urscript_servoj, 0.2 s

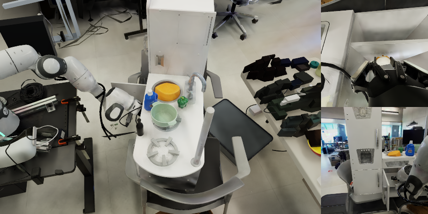R joints 32 96 -39 -73 23 198 41, 810 9 26, 75 -25 -61, 31 95 0, 54. Camera 677 -799 1190, 10 61 -78, 99 -16 1
servoj([0.5652, 1.6743, -0.6796, -1.2677, 0.3983, 3.4483, 0.7084])
rq_move(101)

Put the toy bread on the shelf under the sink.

servoj([0.5719, 1.6911, -0.6901, -1.2443, 0.4001, 3.4356, 0.7174])
rq_move(215)
